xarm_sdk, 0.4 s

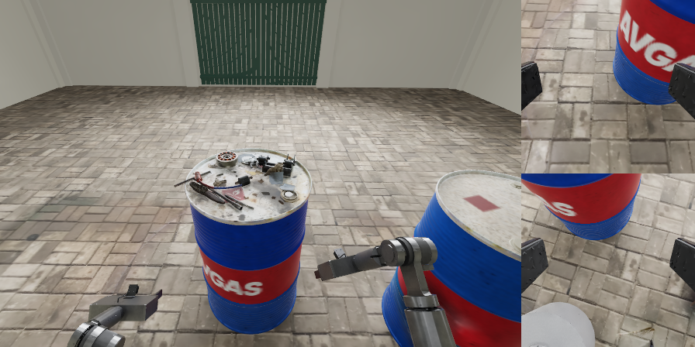R 556 -240 -34, 46 18 -87, 27 -96 -5, 94. L 557 403 -159, 73 -2 -68, -2 -100 1, 94. Base. Camera 55 -2 688, 83 -1 -55, -1 -100 0
right.set_servo_cartesian([555.8, -240.0, -34.3, -176.7, -29.4, 14.2])
right.set_gripper_position(850)
left.set_servo_cartesian([556.7, 403.0, -158.5, 178.9, -47.2, -0.3])
left.set_gripper_position(850)
base.move(0.0, 0.0, 0.0)

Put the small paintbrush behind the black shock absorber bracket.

right.set_servo_cartesian([488.9, -178.2, 19.9, -177.7, -20.0, 22.9])
right.set_gripper_position(841)
left.set_servo_cartesian([556.7, 402.8, -158.5, 178.9, -47.1, -0.2])
